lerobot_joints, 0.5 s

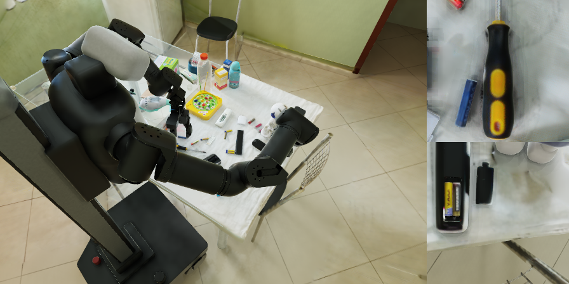R joints -58 -40 40 -66 -78 79 -22, 573 -329 106, 31 6 -95, 12 -99 -2, 46. L joints 92 144 55 -109 1 21 -51, 342 101 17, -8 -6 -99, -59 81 0, 51. Camera -128 -625 1090, 42 44 -80, 73 -68 1
{"right_j1.pos": -58.3, "right_j2.pos": -39.6, "right_j3.pos": 39.9, "right_j4.pos": -66.3, "right_j5.pos": -78.2, "right_j6.pos": 78.8, "right_j7.pos": -22.1, "right_grip.pos": 50, "left_j1.pos": 91.7, "left_j2.pos": 144.2, "left_j3.pos": 55.0, "left_j4.pos": -109.4, "left_j5.pos": 1.0, "left_j6.pos": 21.0, "left_j7.pos": -51.2, "left_grip.pos": 55}

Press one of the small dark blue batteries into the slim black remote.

{"right_j1.pos": -58.3, "right_j2.pos": -39.6, "right_j3.pos": 39.9, "right_j4.pos": -66.3, "right_j5.pos": -78.2, "right_j6.pos": 78.8, "right_j7.pos": -22.1, "right_grip.pos": 51, "left_j1.pos": 91.9, "left_j2.pos": 144.4, "left_j3.pos": 55.0, "left_j4.pos": -109.3, "left_j5.pos": 1.0, "left_j6.pos": 21.1, "left_j7.pos": -51.0, "left_grip.pos": 52}
